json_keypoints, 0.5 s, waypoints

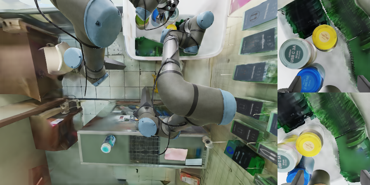R 603 -14 346, -6 20 -98, -96 -28 0, 88. L 612 137 350, 13 -20 -97, -95 -30 -7, 87. Camera 242 -41 1257, -18 -10 -98, 70 -71 -6
{"right": {"points": [609.7, -37.5, 463.0, 654.4, 1.2, 345.5, 551.0, -28.7, 345.6]}, "left": {"points": [596.6, 161.1, 466.5, 561.0, 121.4, 346.3, 663.2, 153.5, 353.4]}}

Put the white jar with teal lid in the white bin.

{"right": {"points": [494.3, -42.0, 543.2, 537.9, -0.9, 426.2, 434.4, -30.3, 426.8]}, "left": {"points": [550.8, 207.9, 548.9, 513.7, 171.1, 428.2, 614.8, 207.5, 434.0]}}
